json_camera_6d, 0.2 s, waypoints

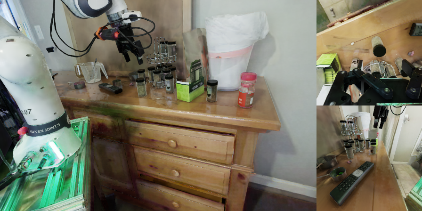R -108 -197 781, 23 75 62, -72 -29 63, 87. Camera 341, -9 -89 -45
{"arm": {"position": [-0.108, -0.197, 0.781], "rotation": [-0.651, 0.592, -0.475, -0.722, -0.291, 0.627], "gripper": 0.087}}

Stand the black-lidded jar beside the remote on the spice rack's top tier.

{"arm": {"position": [-0.111, -0.172, 0.802], "rotation": [-0.594, 0.657, -0.465, -0.751, -0.245, 0.614], "gripper": 0.087}}
